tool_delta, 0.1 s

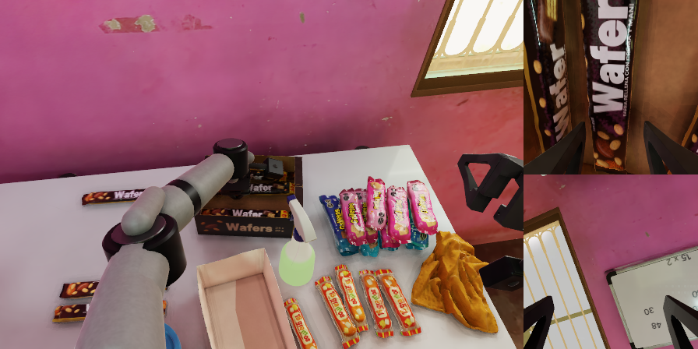R 291 363 310, -14 39 91, -94 -34 0, 89. L -62 750 585, -1 98 19, 4 19 -98, 46. Camera 778, 0 77 64, 100 0 0

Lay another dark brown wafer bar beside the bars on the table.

R501498501 L501500506500500500495
